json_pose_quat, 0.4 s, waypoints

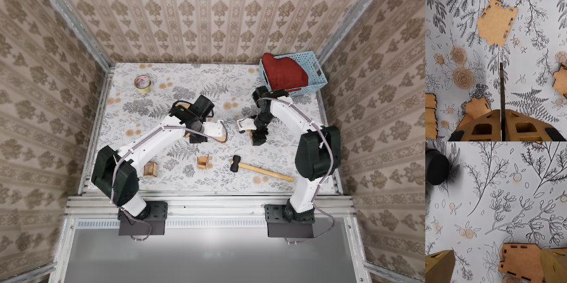R 327 -155 66, -21 21 -95, 97 17 -18, 66. L 312 61 114, 16 -20 -97, -99 -4 -16, 2. Camera 23 21 850, 33 0 -94, 2 -100 1
{"right": {"position": [0.327, -0.155, 0.066], "rotation": [0.151, -0.643, -0.751, -0.010], "gripper": 0.066}, "left": {"position": [0.312, 0.061, 0.114], "rotation": [0.014, 0.708, -0.694, 0.130], "gripper": 0.002}}

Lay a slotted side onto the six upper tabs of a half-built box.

{"right": {"position": [0.355, -0.179, 0.050], "rotation": [0.004, -0.715, -0.699, 0.010], "gripper": 0.067}, "left": {"position": [0.330, 0.119, 0.101], "rotation": [0.000, 0.832, -0.555, -0.010], "gripper": 0.000}}
